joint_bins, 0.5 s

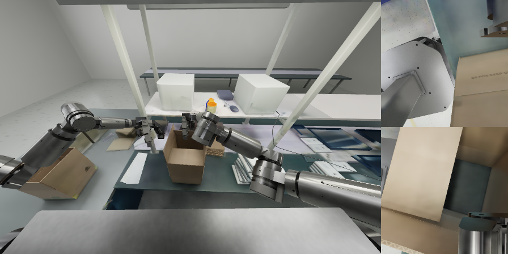R joints -46 119 -151 65 -19 -78 -118, 521 -1 406, -42 24 -88, -80 36 48, 121, tips -60 -30 152, -101 -167 146, -77 -189 142, -5 -90 65. L joints -145 -49 -52 105 -57 -67 142, 454 210 415, -64 -35 -69, 74 -1 -67, 124, tips -62 49 146, -92 187 127, -70 214 122, -11 105 32. Torso joints 45. Base. Camera 56 1 860, 76 -1 -65, -1 -100 0

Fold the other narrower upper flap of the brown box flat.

110 131 121 140 112 119 128 255 128 128 128 128 128 128 128 128 128 128 128 128 128 128 128 128 128 128 128 245 128 128 128 128 128 128 128 128 128 128 128 128 128 128 128 128
